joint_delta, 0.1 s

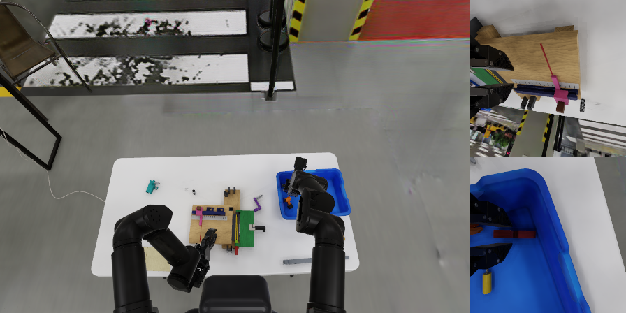R joints -97 -12 164 -46 179 26 -15, 598 -270 30, 25 -7 -96, -28 -96 -1, 27. L joints 83 163 25 -124 -109 -25 -78, 376 97 79, 79 -27 -56, 59 4 81, 22. Camera 55 -30 1339, 49 2 -87, 1 -100 -2

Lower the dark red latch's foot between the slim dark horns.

R500500500500500500500497 L500500500500500500500501
